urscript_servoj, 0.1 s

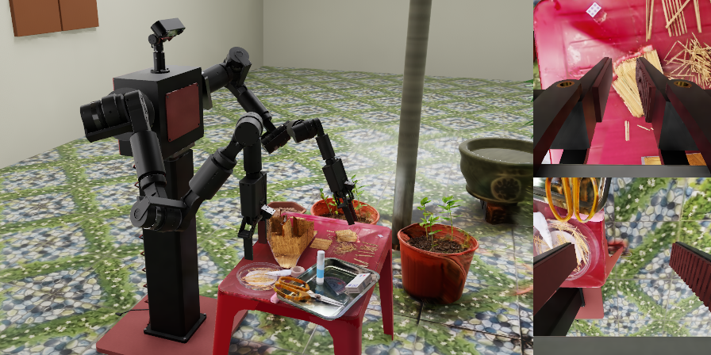R joints -69 62 126 -110 44 141 16, 451 -426 183, 2 2 -100, -2 -100 -2, 86. L joints 32 95 -60 -66 -16 90 -51, 605 131 67, 40 -4 -92, -13 -99 -1, 23. Camera 939 -1676 886, -32 88 -34, 94 34 0
servoj([-1.2001, 1.0764, 2.1944, -1.9280, 0.7621, 2.4671, 0.2794]) # right
rq_move(0) # right
servoj([0.5615, 1.6630, -1.0489, -1.1514, -0.2716, 1.5692, -0.8866]) # left
rq_move(185) # left

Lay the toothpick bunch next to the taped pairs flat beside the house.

servoj([0.4118, 1.6987, -1.0520, -0.8602, -0.3276, 1.4215, -0.8191]) # left
rq_move(183) # left
